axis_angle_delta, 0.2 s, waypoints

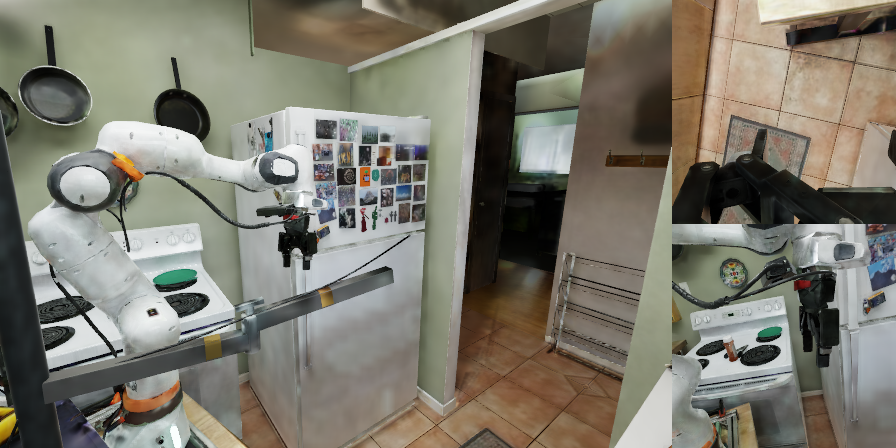R 340 -154 280, -20 -14 -97, 12 98 -16, 87. Camera -257 -764 587, 77 60 -20, 62 -79 0

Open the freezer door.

position: 8.6 9.8 0.4; rotation: 0.16 -0.92 0.36 23.8
